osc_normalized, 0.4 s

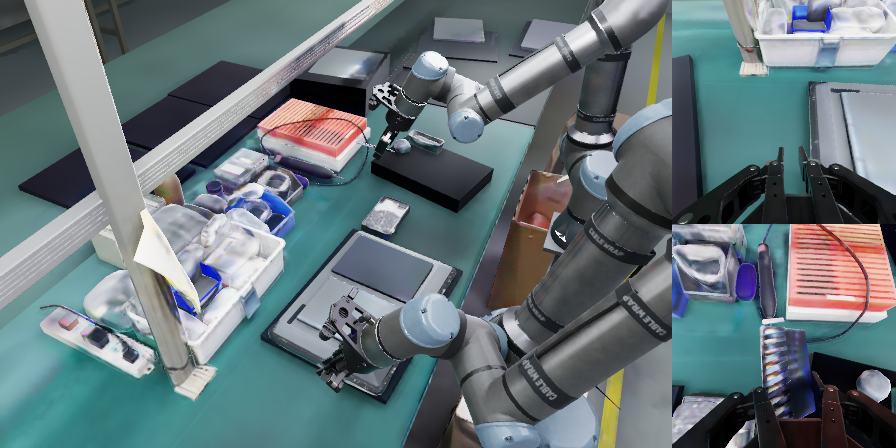R 568 -329 129, 40 -4 -92, 2 -100 5, 51. L 383 349 94, 59 0 -81, 0 -100 0, 22. Camera 108 835 936, 35 -67 -66, -89 -45 -1

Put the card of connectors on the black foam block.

[-0.141, -0.150, -0.039, 0.029, 0.026, -0.139, 0.75, 0.000, 0.000, 0.000, 0.000, 0.000, 0.000, 0.49]
